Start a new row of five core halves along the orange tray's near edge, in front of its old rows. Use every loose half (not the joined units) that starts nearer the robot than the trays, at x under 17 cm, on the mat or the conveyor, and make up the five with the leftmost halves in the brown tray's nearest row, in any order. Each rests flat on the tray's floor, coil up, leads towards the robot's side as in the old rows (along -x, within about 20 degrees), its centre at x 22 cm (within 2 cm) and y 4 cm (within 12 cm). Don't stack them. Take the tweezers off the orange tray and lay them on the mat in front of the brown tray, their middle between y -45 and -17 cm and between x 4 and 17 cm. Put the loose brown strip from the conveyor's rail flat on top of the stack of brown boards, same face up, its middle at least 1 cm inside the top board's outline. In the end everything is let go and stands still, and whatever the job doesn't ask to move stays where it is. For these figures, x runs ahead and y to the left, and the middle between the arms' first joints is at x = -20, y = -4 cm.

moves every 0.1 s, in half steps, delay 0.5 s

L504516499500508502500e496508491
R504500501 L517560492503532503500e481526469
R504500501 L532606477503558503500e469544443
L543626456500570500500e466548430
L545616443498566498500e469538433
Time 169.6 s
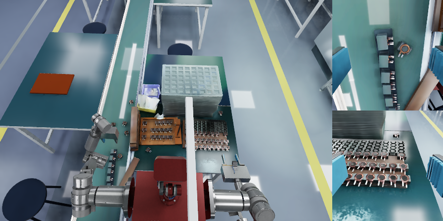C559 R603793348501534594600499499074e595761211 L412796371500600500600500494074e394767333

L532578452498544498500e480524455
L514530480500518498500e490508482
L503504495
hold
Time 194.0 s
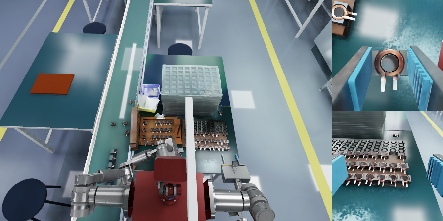C559 R603794348501534594600499499074e595761211 L528816354543590508519500402031e443774322

L470516531497464507490e496502499
L463518537497458507490e496502501
L458518542497452507490e496502501
L455518545497448507490e496500501
L453516545499446504490e496502501
L448514544501444504490e494502501
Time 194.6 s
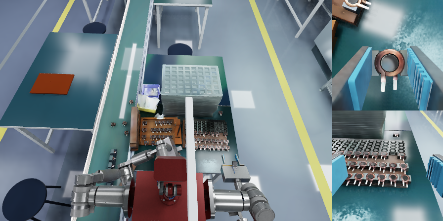C559 R603794348501534594600499499074e595761211 L525817357540591512532498405031e443774323

L446510545503444503490e494502501
L448508542504446501490e494502501
L449506540506448499490e494502501
L453504537508452498490e496502501
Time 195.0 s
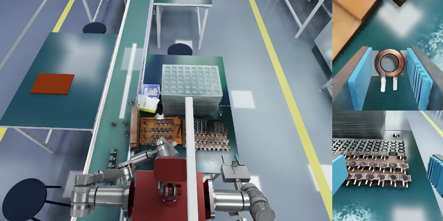C559 R603794348501534594600499499074e595761211 L515822367527593524568498427031e442775323

L458502532508456498490e498500500
L462500525508462498490e498500500
L470498521506470499490e498500500
L479498515504480499490e500500502
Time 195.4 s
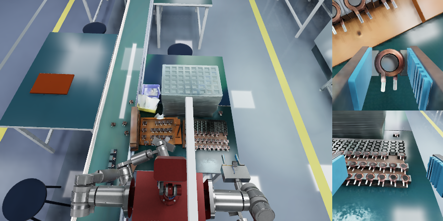C559 R603794348501534594600499499074e595761211 L504824377514593534593500463031e441775323

L488500509504488499490e498500500
L495500503e498500500
hold
hold
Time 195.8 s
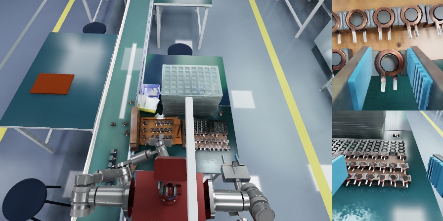C559 R603794348501534594600499499074e595761211 L495824384503591542600500494031e440776323

hold
hold
L500508502
L500516502
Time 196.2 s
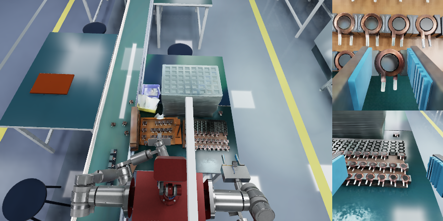C559 R603794348501534594600499499074e595761211 L492824385500590544600499502031e439776323

L498520502
L498522500
L500514500
L500510500
L500512500e508506488
L500506500498500500514e510504490
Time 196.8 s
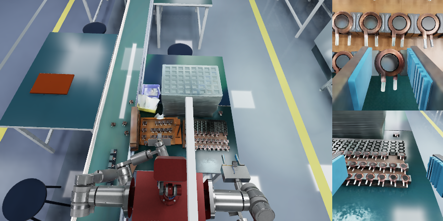C559 R603794348501534594600499499074e595761211 L492826385499590544600499502031e439776323

L500502498498500500508
hold
hold
hold
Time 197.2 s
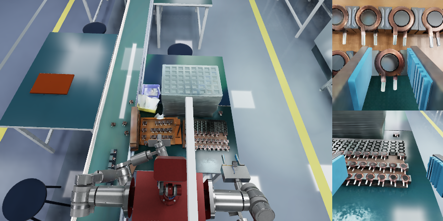C559 R603794348501534594600499499074e595761211 L492830386499590544600500502031e439777322

hold
hold
L500492500
L500484498
